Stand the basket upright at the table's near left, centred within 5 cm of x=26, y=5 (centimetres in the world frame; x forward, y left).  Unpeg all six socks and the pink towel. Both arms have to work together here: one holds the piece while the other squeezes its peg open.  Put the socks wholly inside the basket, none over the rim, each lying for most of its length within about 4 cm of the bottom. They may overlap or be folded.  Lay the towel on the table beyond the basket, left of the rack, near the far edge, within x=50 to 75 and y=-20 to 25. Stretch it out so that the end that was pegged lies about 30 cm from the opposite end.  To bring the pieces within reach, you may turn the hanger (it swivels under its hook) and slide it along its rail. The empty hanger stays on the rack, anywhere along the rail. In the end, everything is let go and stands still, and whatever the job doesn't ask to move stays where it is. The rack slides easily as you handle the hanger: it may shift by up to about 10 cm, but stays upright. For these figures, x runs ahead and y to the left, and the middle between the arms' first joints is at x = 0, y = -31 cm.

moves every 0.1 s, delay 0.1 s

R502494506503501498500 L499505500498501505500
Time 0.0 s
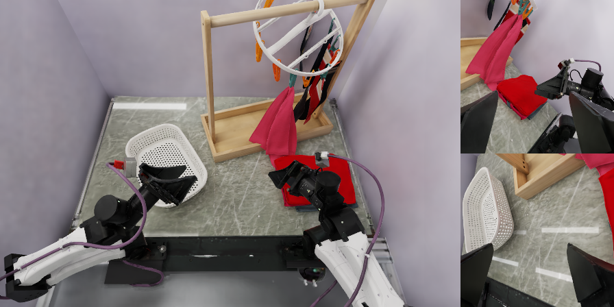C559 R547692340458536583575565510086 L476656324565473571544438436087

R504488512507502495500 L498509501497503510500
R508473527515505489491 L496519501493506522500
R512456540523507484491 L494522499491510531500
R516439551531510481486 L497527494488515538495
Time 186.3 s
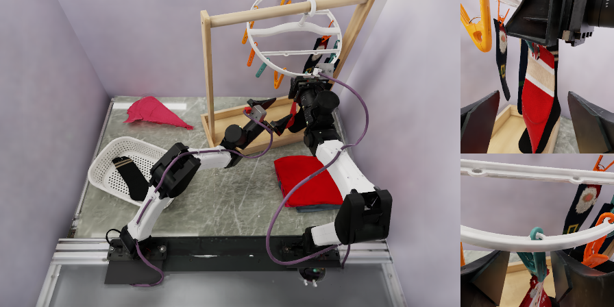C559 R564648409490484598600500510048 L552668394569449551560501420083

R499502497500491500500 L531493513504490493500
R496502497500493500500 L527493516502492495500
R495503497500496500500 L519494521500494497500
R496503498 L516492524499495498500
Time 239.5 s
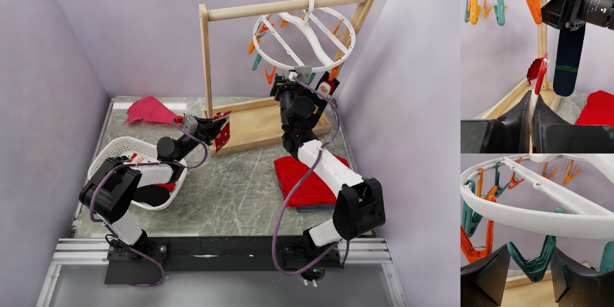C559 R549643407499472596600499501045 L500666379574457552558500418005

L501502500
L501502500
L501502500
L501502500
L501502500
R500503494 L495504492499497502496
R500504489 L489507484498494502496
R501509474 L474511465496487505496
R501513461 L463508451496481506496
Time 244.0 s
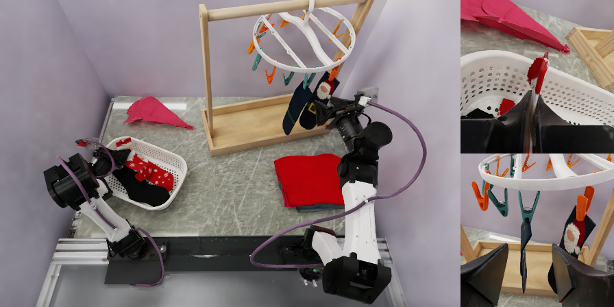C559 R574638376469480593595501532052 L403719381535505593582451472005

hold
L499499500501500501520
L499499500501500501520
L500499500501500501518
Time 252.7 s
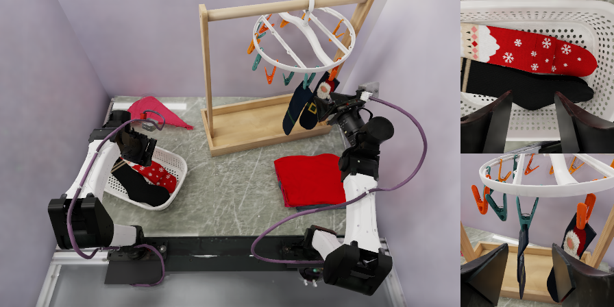C559 R574638382462480590592500539052 L427706360517588544593501463059

R473496531501477500500 L555436526544505479518
R469488517503485499500 L563436532543506477513
R467475512506490499500 L567437535541507476500
R466482510504495499500 L572436536540507476500
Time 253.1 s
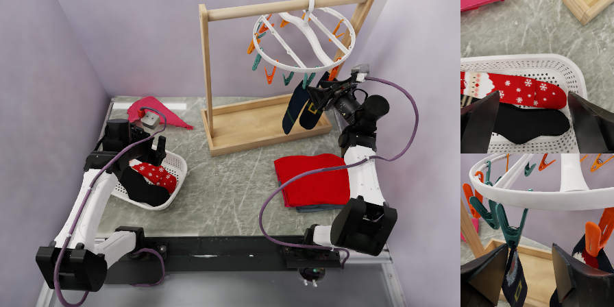C559 R570640395447482583584503555052 L443689363534559573591501458083

R469494510 L574431537541507476500
R471502506499504500495 L574430534540504476500
R471505502498507500495 L573430532539501477500
R471505500498510499495 L574438528535498478500
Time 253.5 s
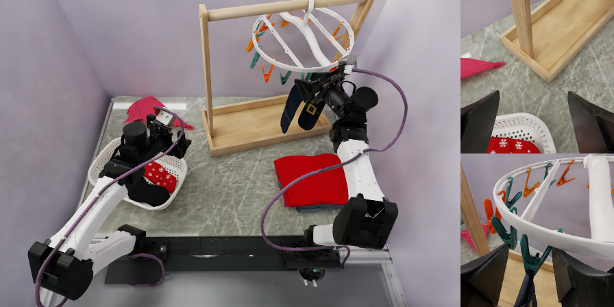C559 R559636397443479579581502559049 L467674369553524581584500445083

R472503497499511499500 L575445523531495480500
R474502497500514499500 L576455517526492481500
R476504499499515498500 L576460512523490482500
R486509503498515498500 L576458509521489483500
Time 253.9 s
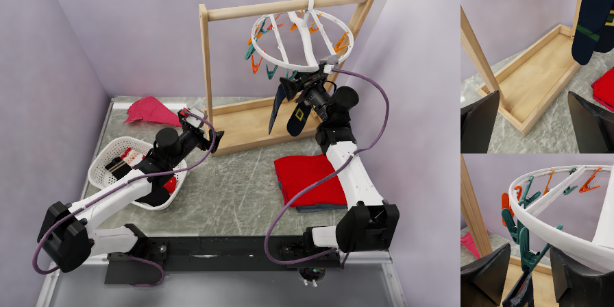C559 R547634396448478582584501554047 L495668373560500580580503440083

R496511506497515498500 L576452508521488483500
R513510507497512498504 L570450507521487483500
R521509507497509498500 L566456505518488484500
R520508505498505498505 L546465504514489486500
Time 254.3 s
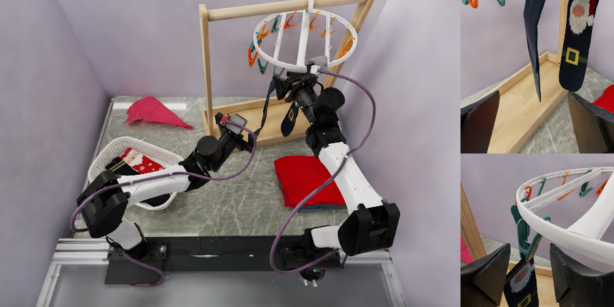C559 R544635398457478587589502545048 L523663373557483580582504442083

R517507504498503498500 L530471503511490488500
R510505501 L510476503508491491500
R503505499 L501479503506493492500
R499505498 L498484501504495494500
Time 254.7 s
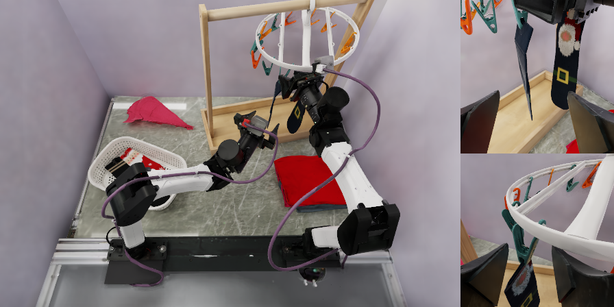C559 R549635399461479590591502540051 L534658374551472581585504448083

R498505498499498498500 L499488500503496495500
R498505498 L500490500502497495500
R499505498 L501491500502497496500
R499505499 L502493499502498496500
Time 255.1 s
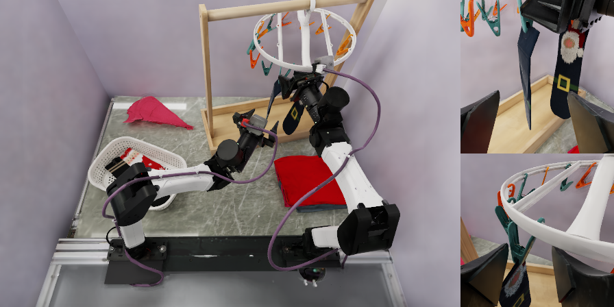C559 R549635399460479589591502541051 L533656374549470582586502450083

R500505499 L502497499
R500504499
R500503499
R500503499
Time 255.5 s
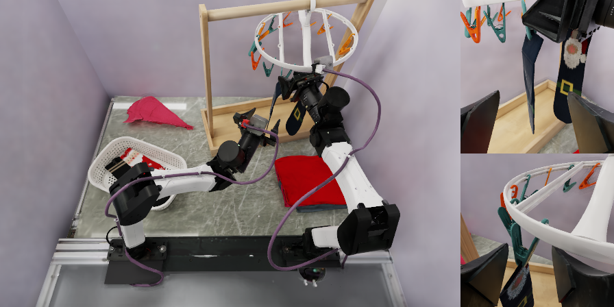C559 R548636399459480589591501542051 L533655374546467582587501451083

R500502499
R500502499
hold
hold
hold
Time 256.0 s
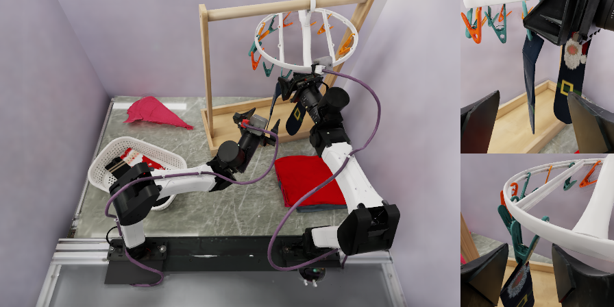C559 R548637399459481589591501542051 L533655374546467582587500451083

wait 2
R497499505499507500500 L501499507503504498500
R495498509498514499500 L501498515506508496500
R494497512497519499500 L504495529512515492500
R495494514497521499500 L505492542517520488500
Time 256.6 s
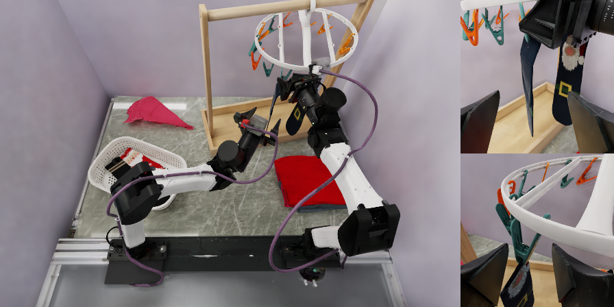C559 R548637399462482591592501539051 L534654374548465581586501449083

R503491515499518500500 L513488541515519488500
R509493513499514500500 L521484531513517490500
R509495509500509500500 L529479518509514492500
R505493507501505500500 L531477513506511494500
